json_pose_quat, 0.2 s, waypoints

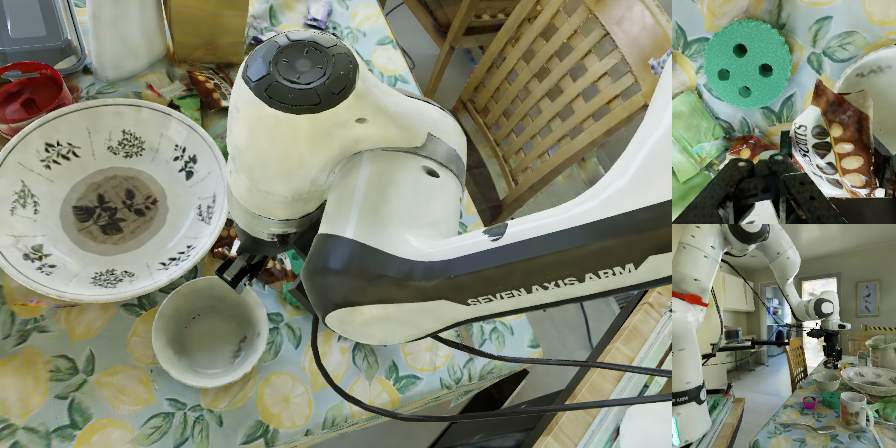R 547 262 150, 8 1 -100, -17 99 0, 49. Camera 379 432 720, 22 -43 -88, -69 -70 17
{"arm": {"position": [0.547, 0.262, 0.150], "rotation": [0.039, -0.086, 0.996, 0.003], "gripper": 0.049}}

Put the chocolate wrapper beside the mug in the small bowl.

{"arm": {"position": [0.551, 0.304, 0.129], "rotation": [0.055, -0.144, 0.988, 0.008], "gripper": 0.025}}
